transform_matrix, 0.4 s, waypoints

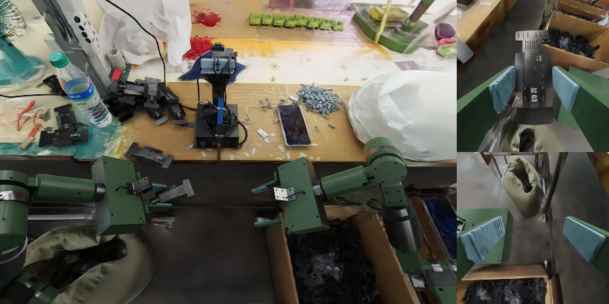R 421 -149 733, 2 71 -71, 100 -2 1, 81. L 451 94 748, 19 -59 -78, -94 -34 3, 49. Camera 262 -39 1267, 52 -6 -85, -6 -100 4
right matrix: 0.009 1.000 0.018 0.421 0.709 -0.019 0.705 -0.149 0.705 0.007 -0.709 0.733; gripper: 0.081
left matrix: 0.288 -0.939 0.186 0.451 -0.731 -0.341 -0.591 0.094 0.619 0.034 -0.785 0.748; gripper: 0.049

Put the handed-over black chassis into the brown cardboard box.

right matrix: 0.003 1.000 0.008 0.420 0.711 -0.008 0.704 -0.094 0.704 0.003 -0.711 0.725; gripper: 0.080
left matrix: 0.018 -1.000 0.016 0.425 -0.791 -0.024 -0.611 0.005 0.611 -0.002 -0.791 0.728; gripper: 0.015
